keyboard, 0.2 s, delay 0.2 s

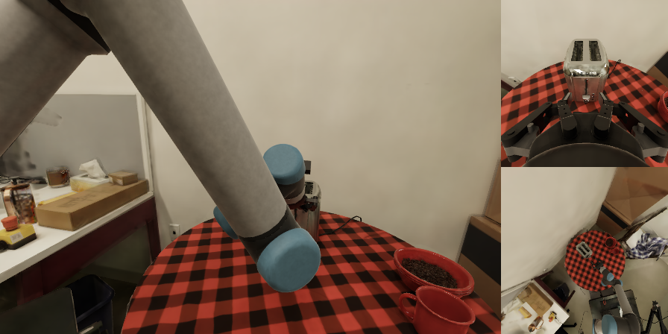R 126 270 585, 23 64 73, 95 0 -30, 57. Camera 457, 0 24 97, 100 0 0

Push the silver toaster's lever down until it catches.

> f2 w1 z28
